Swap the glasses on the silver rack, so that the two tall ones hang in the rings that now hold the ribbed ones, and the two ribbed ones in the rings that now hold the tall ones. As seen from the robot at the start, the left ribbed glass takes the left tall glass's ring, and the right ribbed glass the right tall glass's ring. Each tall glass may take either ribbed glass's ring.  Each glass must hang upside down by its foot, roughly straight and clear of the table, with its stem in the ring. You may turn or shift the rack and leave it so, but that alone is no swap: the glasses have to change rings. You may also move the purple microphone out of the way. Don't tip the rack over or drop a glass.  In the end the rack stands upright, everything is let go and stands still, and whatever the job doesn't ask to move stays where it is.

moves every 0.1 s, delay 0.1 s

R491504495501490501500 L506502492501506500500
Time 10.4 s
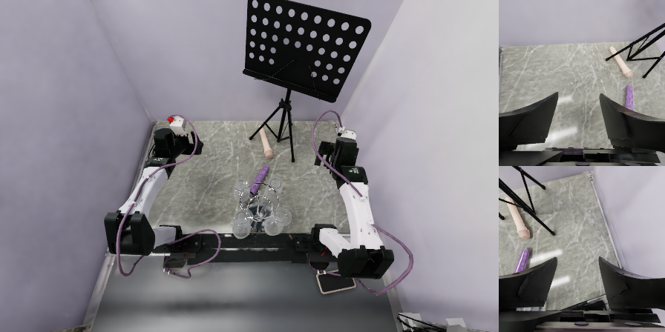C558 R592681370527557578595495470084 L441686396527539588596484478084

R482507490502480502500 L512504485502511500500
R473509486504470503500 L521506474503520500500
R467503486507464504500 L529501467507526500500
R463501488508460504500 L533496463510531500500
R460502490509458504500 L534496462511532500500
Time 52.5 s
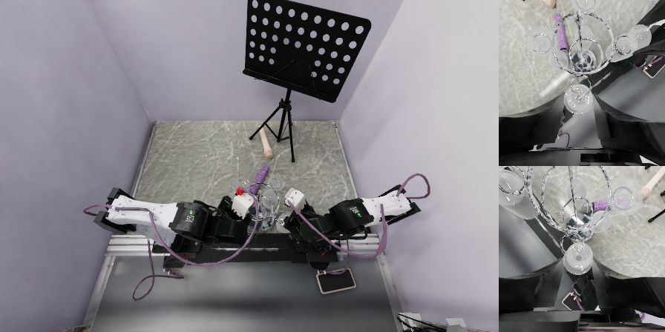C558 R538686310442564549563497578055 L494678307547568557576501435055

R490496491497493503490 L503507496497505501490
R492496492497494503490 L502507497497504501490
R494496493497495503490 L502507497497503501490
R494496494497496503490 L501507497497503501490
R495497495497497503490 L501506497498503501490
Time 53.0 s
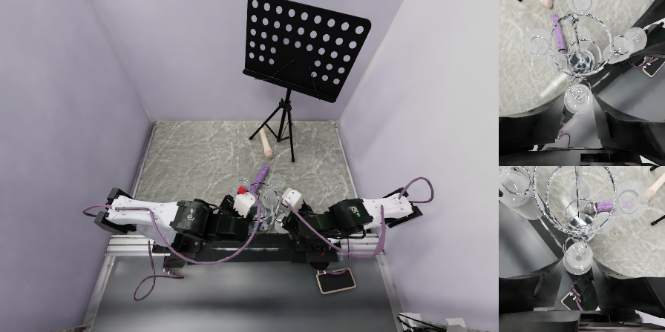C558 R536685309439564546559498581055 L495679307548569555575501434055

R496498496498498502490 L500504497
R492498502 L504501503
R488499508 L508499508
R485501512 L508500510
R484503509 L508503508
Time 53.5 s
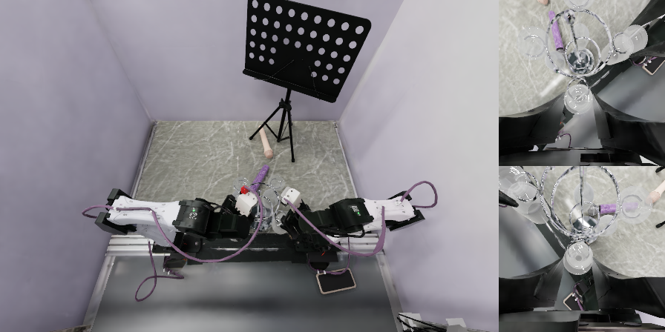C558 R534684310437564545559501581055 L496680308548570553574501432055

R487503503500497500490 L506504504
R491502499500496500490 L504504501
R494501498 L503502500
R496500499 L502501500
R498500499 L502502500
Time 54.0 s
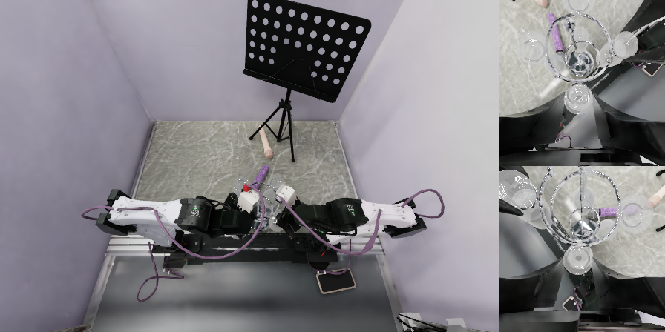C558 R531685311437564544557501582055 L497680309549570553573500432055

L501502500
L501502500
hold
hold
hold
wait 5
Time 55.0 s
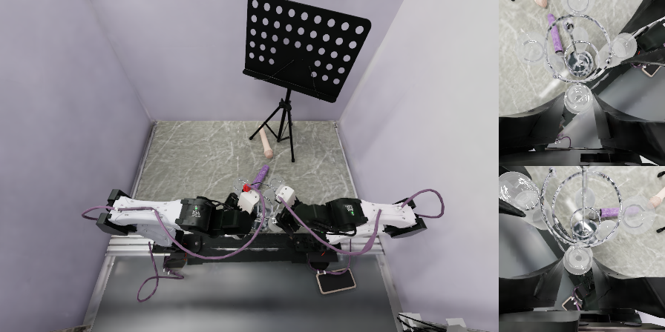C558 R531685311436564543557501582055 L497681309549569553573500432055

hold
hold
R500500500500501500514 L499501501500499501514
R500500500500501500514 L499501501500500501514
R500500501500501500514 L499501500500500501513
R502501501
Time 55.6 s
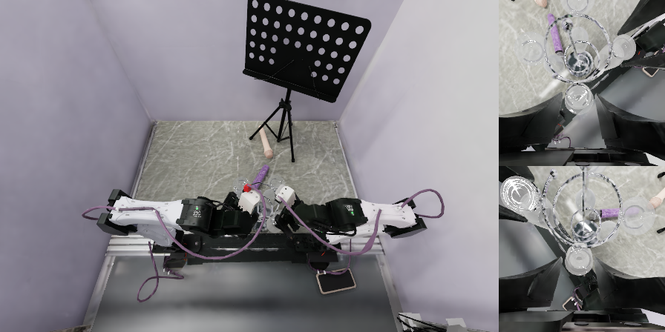C558 R530685311436563543557501582067 L498681309549570553573501432067

R503502501
R503502501
R503502501
R509495498 L494491495
R515487494 L490483490
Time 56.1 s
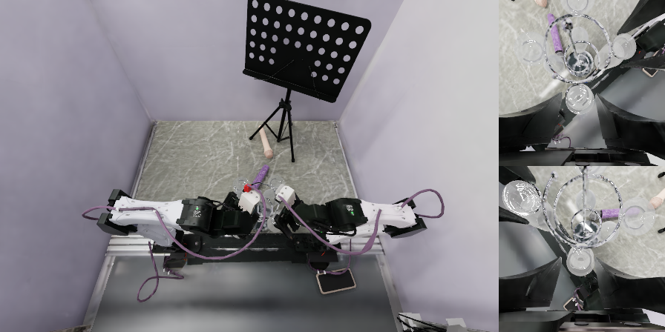C558 R530685311436563544557502582068 L498681309548570553573501432068

R521476488501500499511 L485473485500499500511
R525468486500500500511 L484463481500499498511
R526471490501502499514 L483466484501499499513
R526479497501505498507 L482473488501498500506
R521491503502506497505 L485485494501498501500
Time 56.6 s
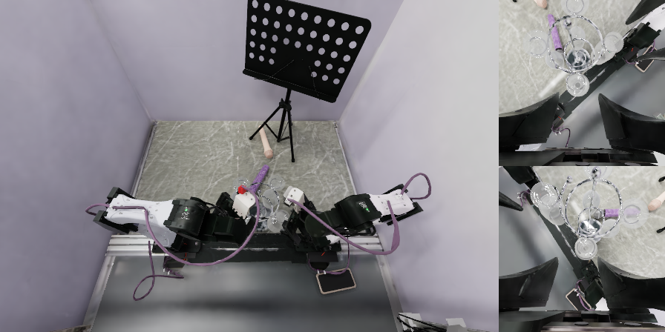C558 R535675304433563540553504584081 L494672303550570552572499431081

R516497507502506497500 L490492498
R512499508502505498500 L494495500
R508498506502503498500 L497494501
R506496505 L498494500
R504496503 L499493500
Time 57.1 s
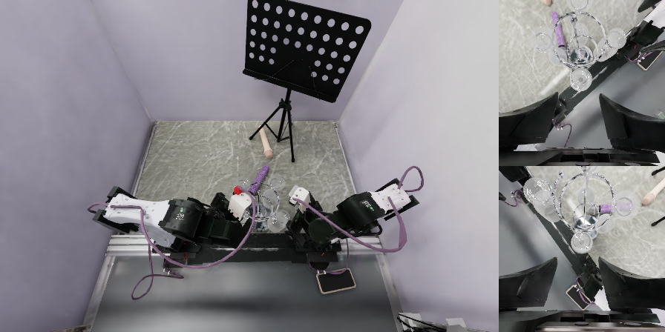C558 R538675305437564543558502582084 L491670302548571553574501432083

R503496503 L500494500
R502498502 L500495499
L500498500
hold
hold
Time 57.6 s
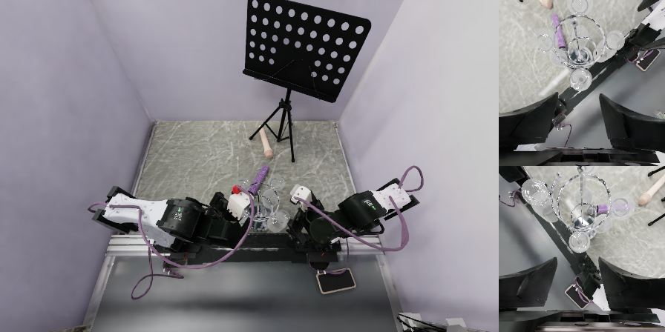C558 R539674306437564544558501581084 L491669302548570553574500432083

hold
hold
hold
hold
hold
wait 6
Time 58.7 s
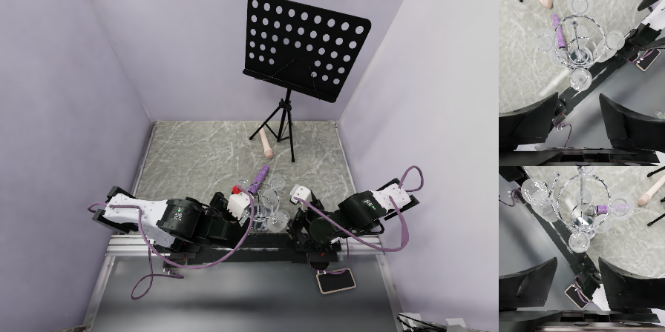C558 R539674306437564544558500581084 L491669302548570553574500432083

done
